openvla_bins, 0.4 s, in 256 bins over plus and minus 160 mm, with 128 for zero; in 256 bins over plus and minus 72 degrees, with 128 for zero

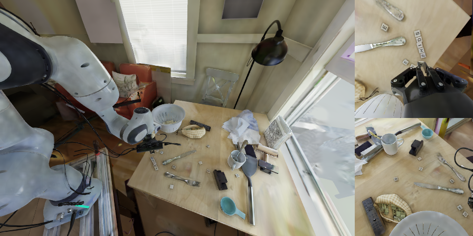R -167 223 744, 0 76 65, -97 15 -17, 17. Camera 709, -2 -73 -68

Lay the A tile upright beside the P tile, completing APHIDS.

122 141 139 127 118 119 0
